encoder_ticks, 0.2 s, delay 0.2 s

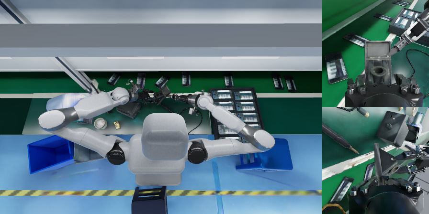R joints -120 -7 83 129 -34 26 -11, 399 -70 168, 38 77 -51, -22 62 75, 11. L joints 105 32 -74 -127 -106 23 8, 395 6 168, 27 -70 -66, -89 -44 11, 65. Camera -36 -21 1188, 32 0 -95, -1 -100 0
688,1967,2987,3521,1661,2341,1922,11,3245,2417,1206,601,840,2313,2142,65

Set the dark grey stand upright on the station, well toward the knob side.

688,1967,2987,3521,1661,2341,1922,0,3251,2441,1217,606,832,2288,2131,64
